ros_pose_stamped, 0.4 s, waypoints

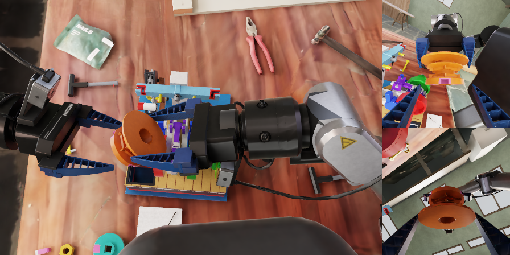R 306 51 315, 7 97 -24, -86 18 47, 92. L 301 107 291, -24 -96 -9, -86 17 47, 88. Camera 134 -7 775, 37 -3 -93, -7 -100 0
right_pose: {position: {x: 0.3056, y: 0.0509, z: 0.3147}, orientation: {x: -0.372, y: 0.692, z: 0.520, w: 0.334}}
right_gripper: {position: 0.0919}
left_pose: {position: {x: 0.3008, y: 0.1069, z: 0.2913}, orientation: {x: 0.583, y: -0.455, z: 0.271, w: 0.616}}
left_gripper: {position: 0.0881}

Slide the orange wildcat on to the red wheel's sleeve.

right_pose: {position: {x: 0.3066, y: 0.0517, z: 0.3205}, orientation: {x: -0.353, y: 0.689, z: 0.538, w: 0.334}}
right_gripper: {position: 0.0750}
left_pose: {position: {x: 0.3030, y: 0.1123, z: 0.2976}, orientation: {x: 0.584, y: -0.421, z: 0.281, w: 0.634}}
left_gripper: {position: 0.0884}
